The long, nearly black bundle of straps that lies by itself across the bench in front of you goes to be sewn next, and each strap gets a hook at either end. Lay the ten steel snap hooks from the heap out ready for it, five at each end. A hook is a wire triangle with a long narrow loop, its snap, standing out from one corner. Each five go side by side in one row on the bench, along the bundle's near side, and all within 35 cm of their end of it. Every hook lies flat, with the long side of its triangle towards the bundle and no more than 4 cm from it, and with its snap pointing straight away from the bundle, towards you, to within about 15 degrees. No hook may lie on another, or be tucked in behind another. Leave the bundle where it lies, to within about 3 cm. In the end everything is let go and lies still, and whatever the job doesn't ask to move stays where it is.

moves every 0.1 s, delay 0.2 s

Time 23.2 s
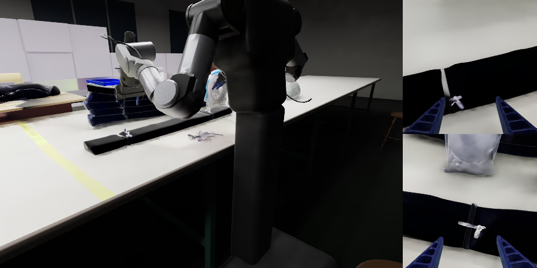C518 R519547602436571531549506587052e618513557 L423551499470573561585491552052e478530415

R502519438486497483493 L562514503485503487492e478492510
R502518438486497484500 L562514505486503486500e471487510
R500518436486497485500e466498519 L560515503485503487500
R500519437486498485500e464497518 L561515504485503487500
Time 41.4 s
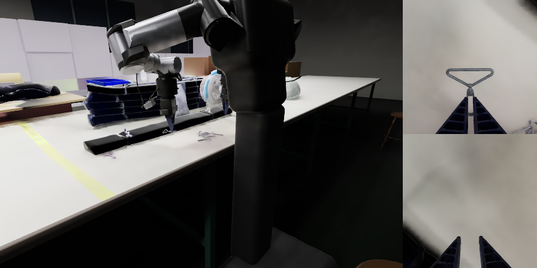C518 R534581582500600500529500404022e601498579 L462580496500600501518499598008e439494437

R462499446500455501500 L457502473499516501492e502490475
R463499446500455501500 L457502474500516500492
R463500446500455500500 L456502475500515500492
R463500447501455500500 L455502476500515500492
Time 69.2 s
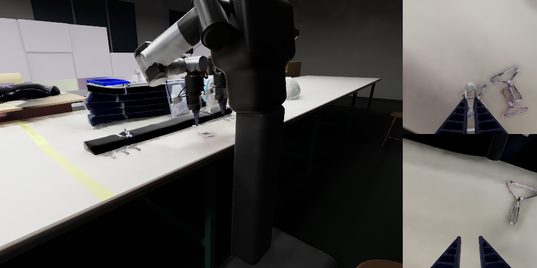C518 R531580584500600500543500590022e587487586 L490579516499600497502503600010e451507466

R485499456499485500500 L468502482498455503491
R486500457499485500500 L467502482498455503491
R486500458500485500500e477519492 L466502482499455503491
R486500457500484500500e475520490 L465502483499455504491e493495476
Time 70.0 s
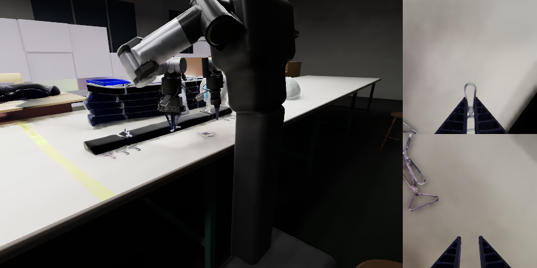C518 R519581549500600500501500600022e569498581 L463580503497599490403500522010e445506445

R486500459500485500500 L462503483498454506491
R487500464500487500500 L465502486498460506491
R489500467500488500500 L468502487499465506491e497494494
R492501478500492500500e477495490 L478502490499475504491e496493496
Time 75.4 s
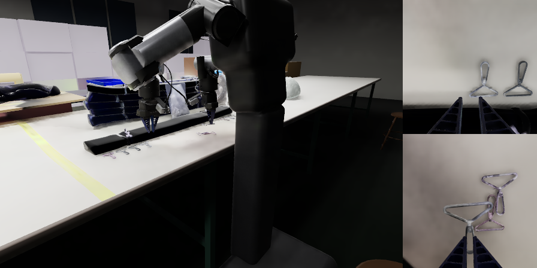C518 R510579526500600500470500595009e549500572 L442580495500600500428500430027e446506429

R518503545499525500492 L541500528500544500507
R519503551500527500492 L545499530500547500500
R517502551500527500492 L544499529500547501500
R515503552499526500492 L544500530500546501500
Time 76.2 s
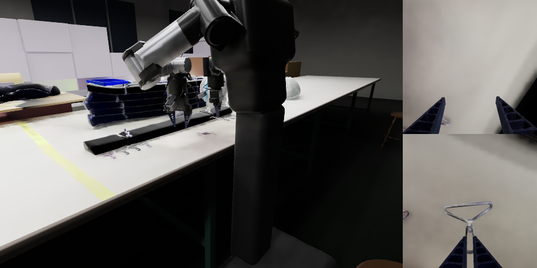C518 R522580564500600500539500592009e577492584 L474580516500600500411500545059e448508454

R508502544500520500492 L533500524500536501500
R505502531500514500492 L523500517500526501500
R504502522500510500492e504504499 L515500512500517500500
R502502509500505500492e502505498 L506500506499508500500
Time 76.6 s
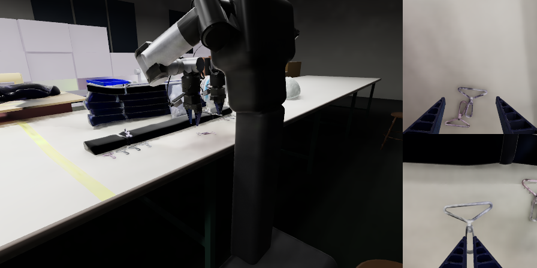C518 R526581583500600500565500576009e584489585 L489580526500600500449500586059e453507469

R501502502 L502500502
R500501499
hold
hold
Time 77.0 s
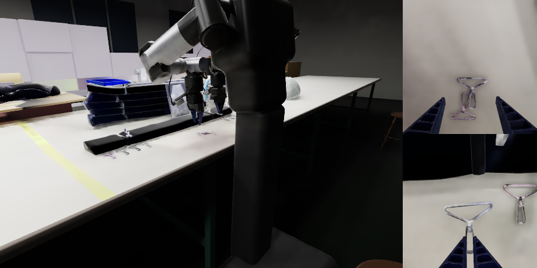C518 R527581587500600500570500572009e585490585 L492580529500600500459500591059e455506473

R505510505 L503511502
R509519510 L505522506
R509525508 L504528503
R505527503500499499492 L501528500
R502521499 L501521499
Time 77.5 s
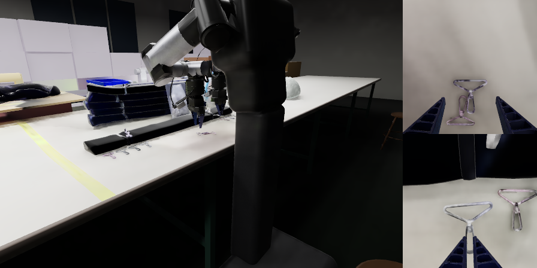C518 R529586590500600500570500572009e585492584 L493586530500600500459500591059e457508474

R501514499 L501514499
R500508500 L500508500
R501506500 L500505500
R501503500 L501502500
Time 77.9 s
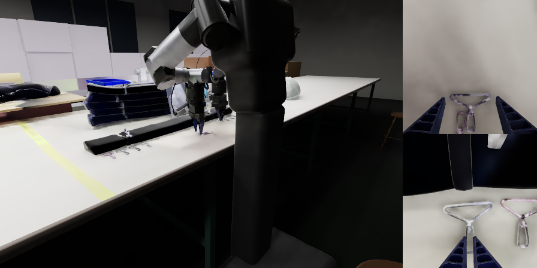C518 R529593590500600500569500572009e584495583 L493593530500600500459500591059e459511474

R501502499
hold
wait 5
R500500500500500500515 L500500500500500500460
R500500500500500500515 L500501500500500500460
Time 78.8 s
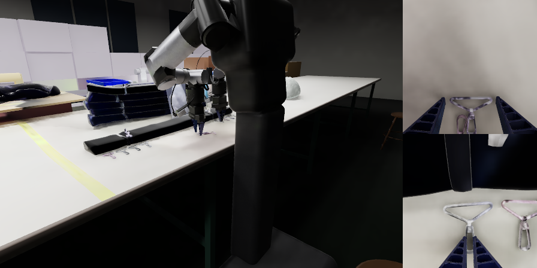C518 R529594590500600500569500572009e584496583 L493594530500600500459500591059e459511473

R500499500500500500511 L500501500500500500460
L500500500500500500472
R500494500 L499494500500500500486
R500489501 L499488500
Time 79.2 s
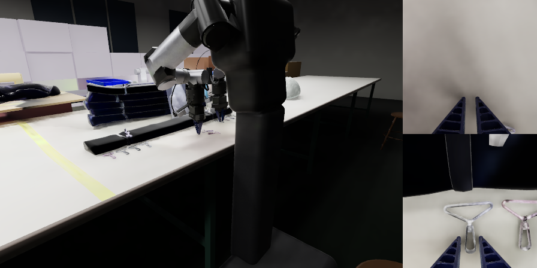C518 R529594590500600500569500572022e584495583 L494594530500600500459500591007e459511473

R498478501 L497475501
R496469499 L495466500
R490470494 L489468499
R486475489 L484474496
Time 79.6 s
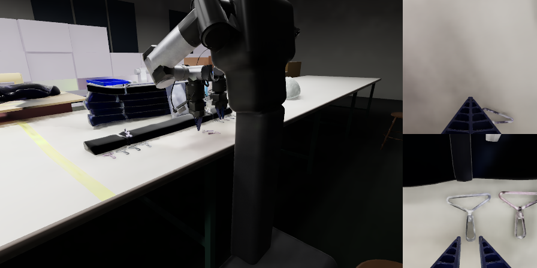C518 R530588589501600500569499572022e585493584 L494588529500600499459501591000e457509473

R491486492 L488486497
R495495497 L495495500
hold
hold
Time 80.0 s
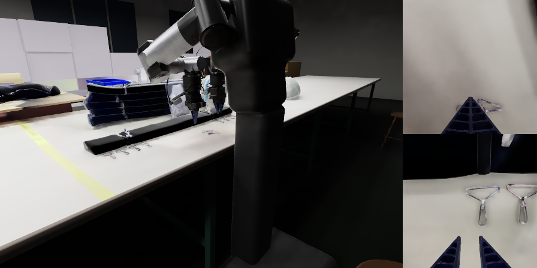C518 R526580586500600500569500572022e584490585 L490579528500600500459500591000e454505472

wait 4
L510499507500507500523
L520500514500514500523
L531501521500520500516
L534502524500523500500
L531501522500520500500
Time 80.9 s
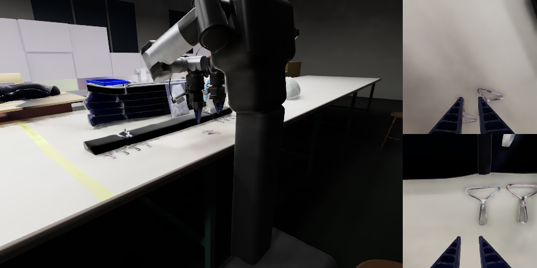C518 R526580586500600500569500572022e584490585 L495579532500600500473500596020e457504477

L523502517500515501500
L515503511500510501500
L511503507500507500500
L505503504500504500500e503492507
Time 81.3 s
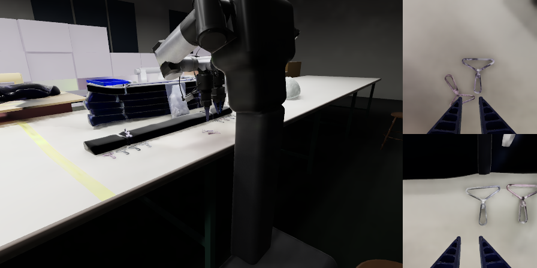C518 R526580586500600500569500572022e584490585 L506579540500600500500500600021e466503487

L503503502e500492505
L499502501
L499502500
hold
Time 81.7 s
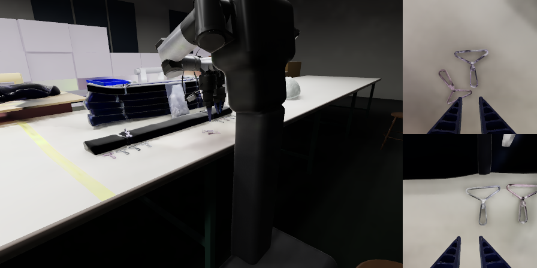C518 R526580586500600500569500572022e584490585 L509580541500600500506500600021e468501490

hold
L500512503500496500500
L501523504500492500500
L502528501499494500500
L502527499
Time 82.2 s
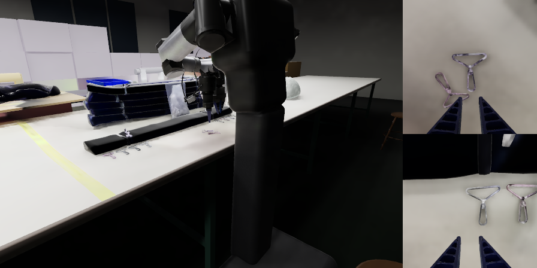C518 R526580586500600500569500572022e584490585 L508583543499600501501499600021e468502490

L501521499
L501514499
L501508500
L502505499
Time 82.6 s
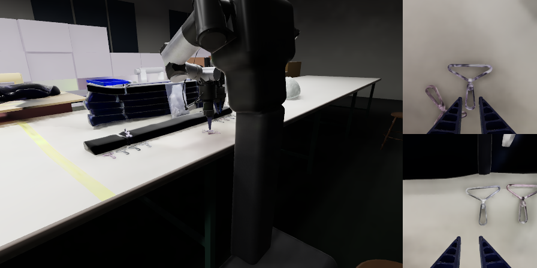C518 R526580586500600500569500572022e584490585 L509592543499600500498500600021e472506490

L502503499
L502502499e498497501
Le498497501
hold
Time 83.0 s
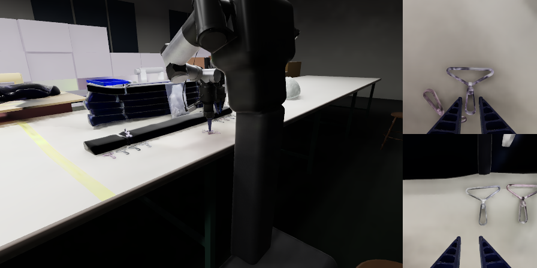C518 R526580586500600500569500572022e584490585 L509594543500600500498500600021e472506490

hold
hold
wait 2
L499500500500500500478
L499501500500500500478
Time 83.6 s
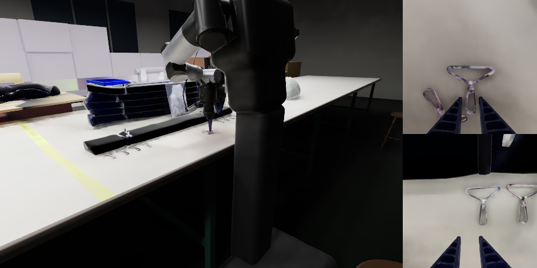C518 R526580586500600500569500572022e584490585 L509594543499600500498500600021e472506490

L500501500500500500490
L500500500500500500492
L500494500500500500492
L501488500500500500492
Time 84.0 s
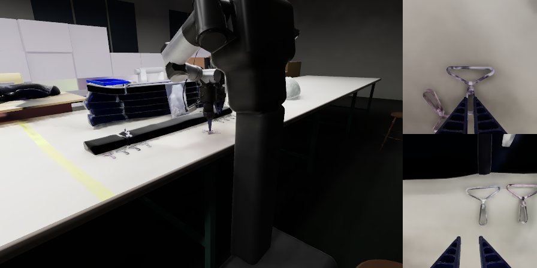C518 R526580586500600500569500572022e584490585 L509594543499600500498500600009e472505490

L499475500
L498466499
L492468498
L489474495
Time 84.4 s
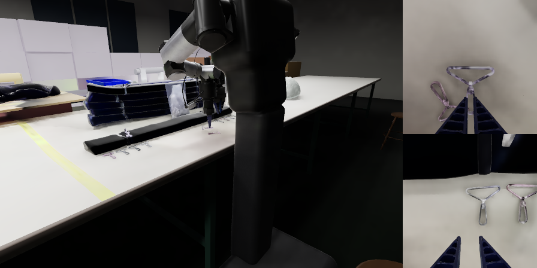C518 R526580586500600500569500572022e584490585 L508588542499600499497501600009e470503490

L492486496
L499495499
L501498500
hold
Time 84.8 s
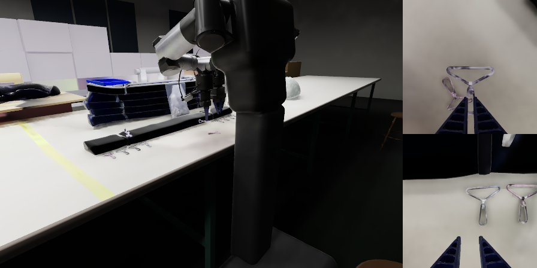C518 R526580586500600500569500572022e584490585 L505580541499600500498500600009e464499488

hold
R498500490500512500500 L491499491500504499492
R495500480500523501500 L481500483500509499492
R492501466499534501500 L468502473500513500492
R490501459499543500500 L462503466500517500492
R489501454499545500500 L457503463500518500492
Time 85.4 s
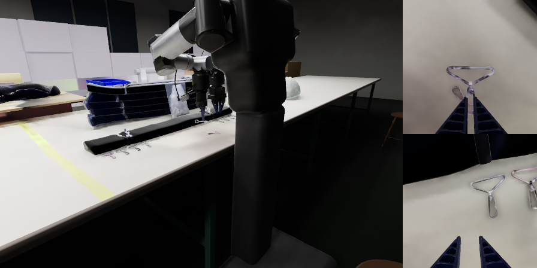C518 R524580581500600500585500552022e583492584 L499579536500600500507500600009e459498484

R490501456500543500500 L458503464500518499492
R494501472500525500500e498518492 L476502479500510499492e486501474
R493501471499526500500e497521490 L475502480500510500492e489502475
R491501463500542500500 L465501475500516499492
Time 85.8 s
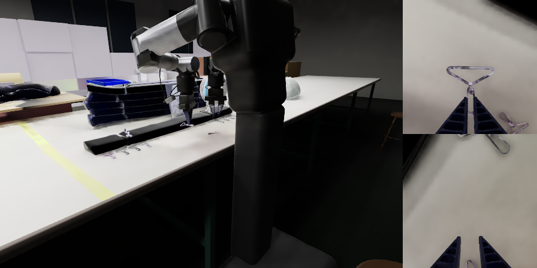C518 R520580564500600500600500493022e581498582 L481580523499600500531500595009e446495469

R489501453499545501500 L451502469499516500492
R490501454500546501500 L453502472500517500492
R491501458499541500500 L457502475500515500492
R492500462499536500500 L462502478500512500492e494496473
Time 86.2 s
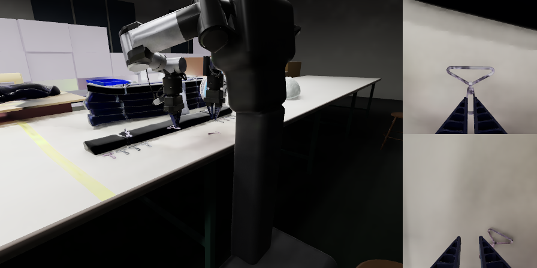C518 R515580550500600501578501437022e578507577 L465580513500600500552500585009e441493456

R494500474500525500500e486508491 L472502485500508500492e497500481
R497501481500515500500e489499499 L481502490500505500492
R499501493500507500500 L492501496
R500500497 L497501499
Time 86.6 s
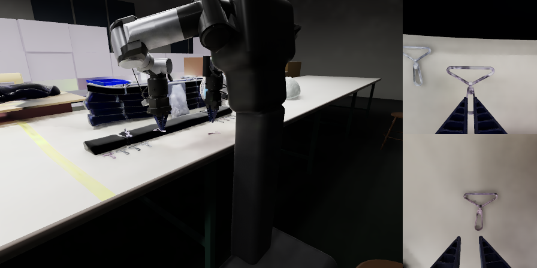C518 R512580536500600500540500408022e572515570 L451581505499600500566500575009e438490447

hold
hold
hold
hold
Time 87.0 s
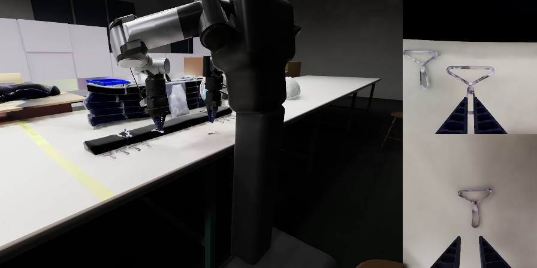C518 R512580535500600500537500407022e571515570 L449581504499600500567500574009e438490445

R500511496 L496509495
R499522491 L491518491
R502528491 L492525490
R502528496e501503497 L496526495
R502522499e500500500 L501520498
R502514502 L500514498
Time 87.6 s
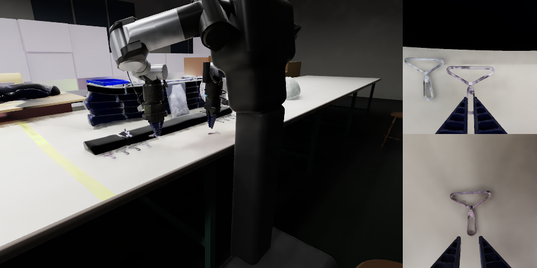C518 R511588532499600499537500407022e571517568 L447588502499600501567500575009e439492444

R501508502 L500508499
R501506501 L501505499
R501503500 L500503500
R501502499
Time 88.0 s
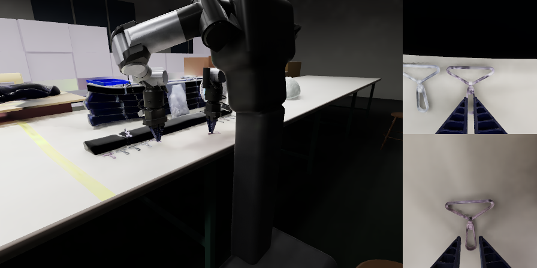C518 R511594533500600500537500407022e571517568 L447593502500600501566500575009e440495445

hold
hold
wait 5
R500500500500499500478 L500500500500501500514
R500500500500499500478 L500499500500501500514
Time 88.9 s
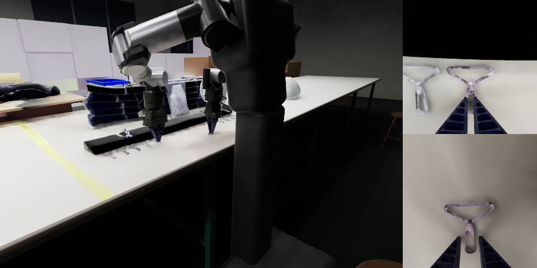C518 R512594532500600500537500407022e571517568 L447594502500600500567500575009e440495445

R500500500500500500490 L500499500500500500510
R500500500500500500492 L500498500
R500496500500500500492 L500492500
R500492500500500500492 L500487500
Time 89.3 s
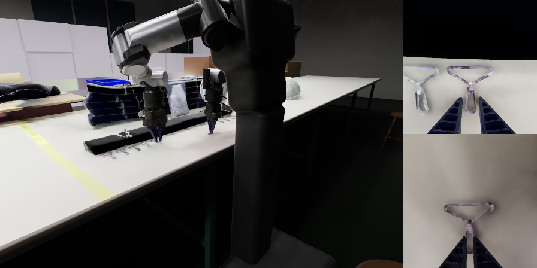C518 R512594532500600500537500407009e571517568 L447594502500600500567500574021e440495445

R499484502 L496475499
R499479504 L495466497
R498478506e495486512 L489464493
R498481507e496484512 L488469489
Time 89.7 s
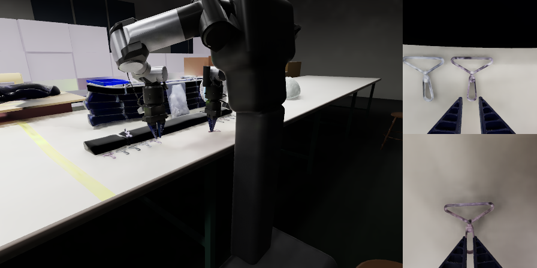C518 R512590532500600499537499407009e571516569 L447587501500600500567500574021e438492443

R499485507 L487474488
R500490504 L492483493
R499492505 L492487494
R499493505e497488508 L492489492
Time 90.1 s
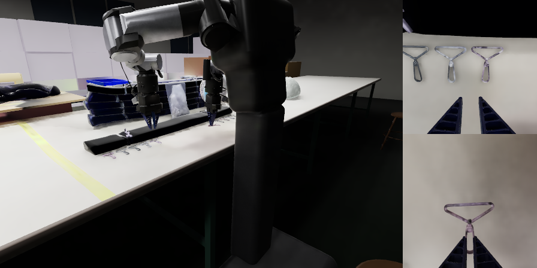C518 R512584534500600499538499407009e569512573 L442576497500600500567500574021e436484437

R499493505e497487509 L491489492
R500495505 L494491494
R500496503 L495493495e501500493
R500496502 L496494496e501501494
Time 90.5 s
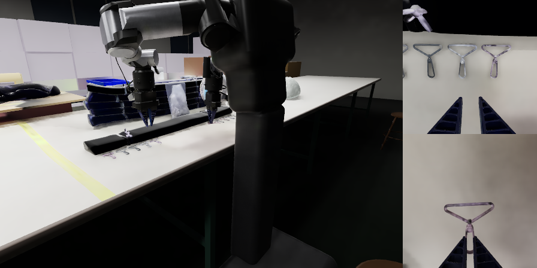C518 R512581536500600500537500407009e569508575 L439572494500600500567500574021e436481434

R499496503 L496496495
R500497503e497490506 L496495496
R500497503e497489506 L497495496
R500497503 L497495496
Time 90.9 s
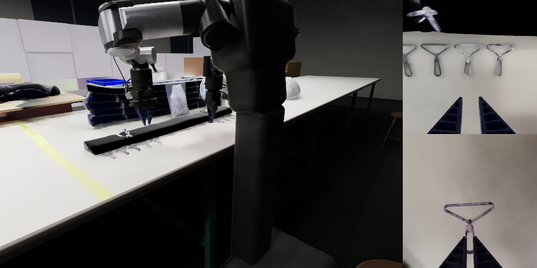C518 R512580536500600499537499407009e569507576 L438570492500600500567500574021e436481432

R500498502 L498497497
R500498501 L499498498
hold
hold
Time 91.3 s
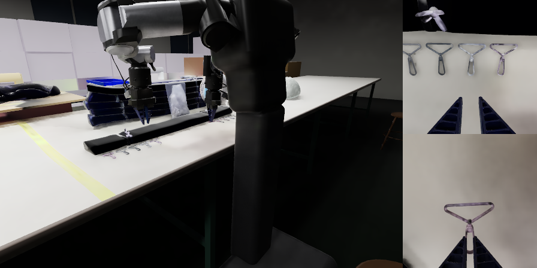C518 R512580537500600500537500407009e569505577 L437569491499600501567500574021e436480431

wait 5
R502501507500489500492
R504501513500477500492
R507502523501466500492
R508503528501457500492
R507503533501455500492
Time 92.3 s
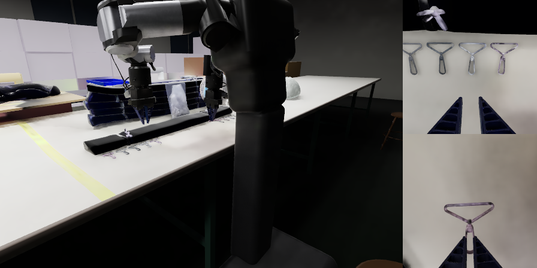C518 R513579540500600499560500420009e570501579 L437569491500600500567500574021e436480431

R506503533500455500492e510487507
R505503535500455500492e508491505
R504503535500454500492
R502503538501453500492
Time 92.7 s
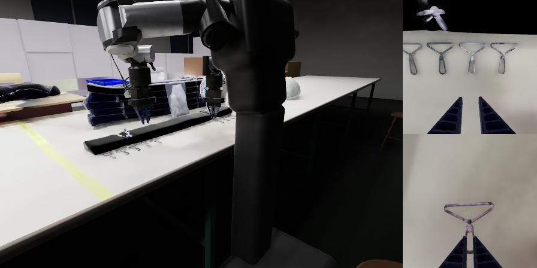C518 R516580553500600500597500476009e574494583 L437569491500600500567500574021e436480431

R502503539501453500492
R501503536500459500492
R501502533500464500492
R500502524501475500492e499501500
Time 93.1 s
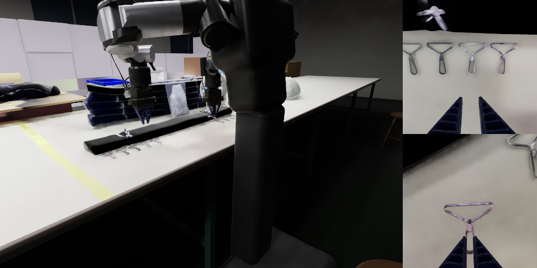C518 R517581567499600499590501544009e575490585 L437569491500600500567500574021e436480431

R500502516501485500492e499504499
R500502505500493500492
hold
hold
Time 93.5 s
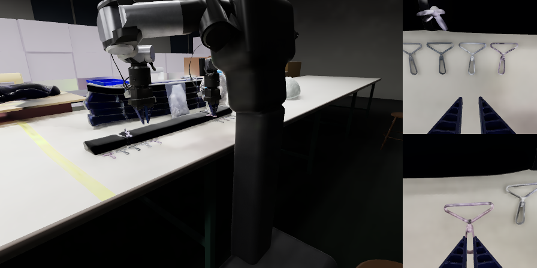C518 R517581576499600500570500572009e575489585 L437569491500600500567500574021e436480431

hold
R505510504
R509519510
R508525508
R504526504
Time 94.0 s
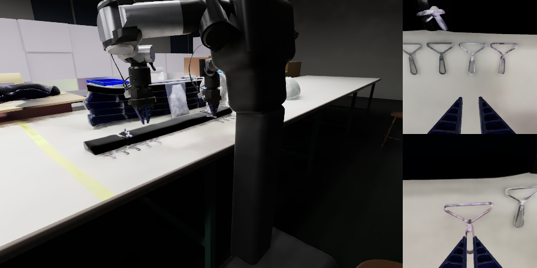C518 R518584577499600500569501572009e575490585 L437569491500600500567500574021e436480431

R501520500
R502514501
R501508500
R501506499
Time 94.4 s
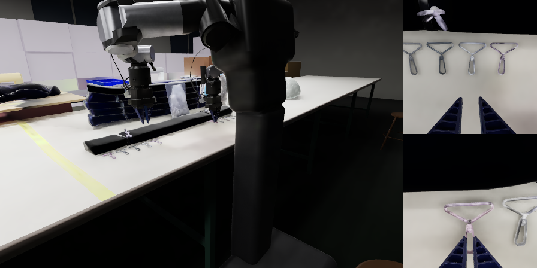C518 R519592579499600500569500572009e575494584 L437569491500600500567500574021e436480431

R500503500
R501502500
hold
hold
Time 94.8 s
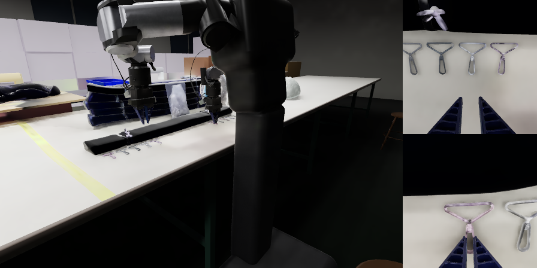C518 R519594579499600500569500572009e575495583 L437569491500600500567500574021e436480431

R500501500500499499514
R500501500500499499514
R500499500500500500511
hold
R500493500
R500488500
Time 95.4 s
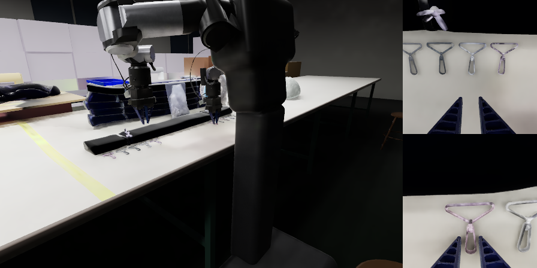C518 R519594579500600500569500572021e575494583 L437569491500600500567500574021e436480431

R501475504
R503466505
R509460513
R515459519
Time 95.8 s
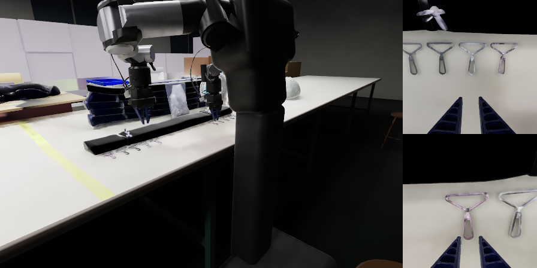C518 R521587579500600500569500572022e577491584 L437569491500600500567500574021e436480431

R521463526
R522469526
R513483515
R503494504
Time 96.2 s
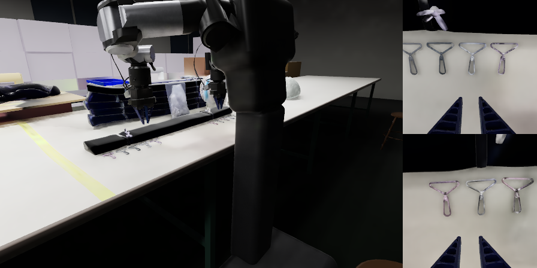C518 R528572587500600500569500572022e585481587 L437569491500600500567500574021e436480431

hold
Re501505499
Re501505499
hold
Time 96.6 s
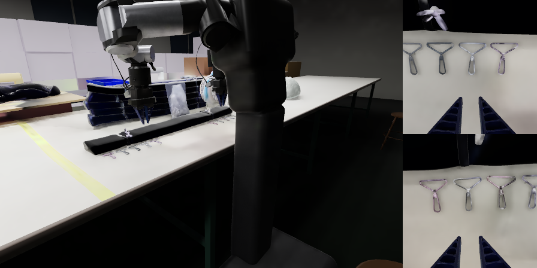C518 R530569590500600500569500572022e588478587 L437569491500600500567500574021e436480431

hold
hold
hold
hold
hold
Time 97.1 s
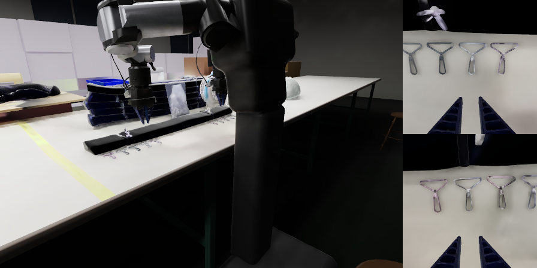C518 R530569590500600500569500572022e588479587 L437569491500600500567500574021e436480431

hold
hold
hold
hold
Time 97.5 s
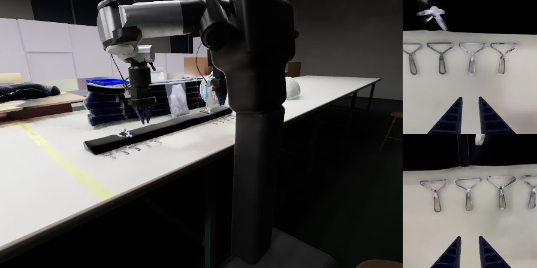C518 R530569590500600500569500572022e588479587 L437569491500600500567500574021e436480431

hold
hold
hold
hold
